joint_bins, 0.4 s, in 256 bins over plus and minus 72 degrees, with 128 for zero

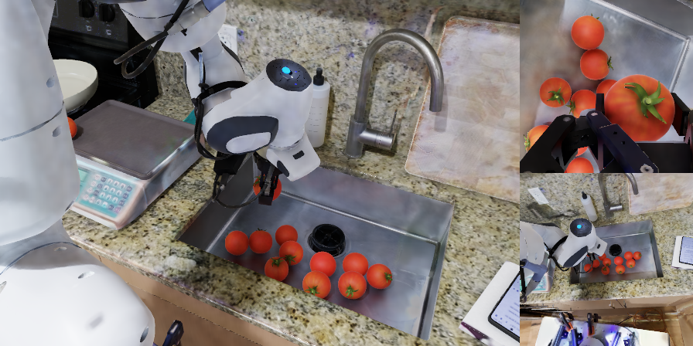R joints -4 6 9 -146 46 163 28, 498 42 222, 23 23 -95, 88 37 30, 60. Camera -92 -307 825, 66 41 -63, 53 -85 0

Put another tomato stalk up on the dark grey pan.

134 126 134 138 137 112 147 55
